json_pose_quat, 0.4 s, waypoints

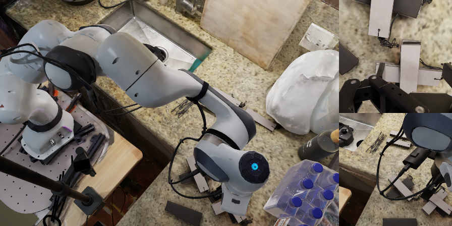R 701 155 237, 1 1 -100, 41 91 1, 79. Camera 627 -63 1157, -24 33 -91, 81 59 0
{"arm": {"position": [0.701, 0.155, 0.237], "rotation": [0.002, 0.208, 0.978, 0.006], "gripper": 0.079}}

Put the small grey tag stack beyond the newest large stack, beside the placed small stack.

{"arm": {"position": [0.704, 0.156, 0.190], "rotation": [0.004, 0.214, 0.977, -0.013]}}
